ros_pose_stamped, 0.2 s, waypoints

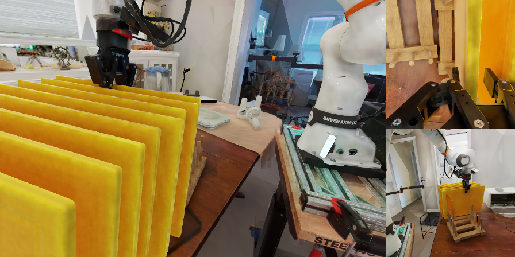R 564 293 286, -4 20 -98, 4 98 20, 38. Camera 258 657 420, 25 -88 -41, -95 -30 7
pose: {position: {x: 0.5644, y: 0.2925, z: 0.2859}, orientation: {x: -0.020, y: -0.994, z: -0.101, w: 0.021}}
gripper: {position: 0.0377}

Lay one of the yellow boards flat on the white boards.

pose: {position: {x: 0.5657, y: 0.2909, z: 0.2826}, orientation: {x: -0.004, y: -0.995, z: -0.101, w: 0.005}}
gripper: {position: 0.0341}
